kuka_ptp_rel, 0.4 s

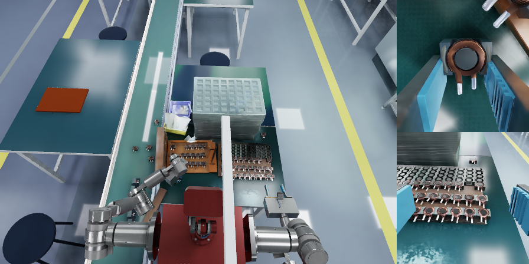R joints 47 -93 80 124 -34 -12 -154, 288 -382 176, 94 2 -34, 2 -100 1, 74. L joints -114 -102 144 -82 -14 105 -110, 370 139 18, 0 0 -100, 79 -61 0, 30. Camera -107 18 1342, 53 1 -85, 3 -100 1

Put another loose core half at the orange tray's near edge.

L: PTP_REL {A1 -0.51, A2 -0.12, A3 -0.16, A4 -1.21, A5 -0.40, A6 1.59, A7 -0.26}
L: GRIP(19.3)
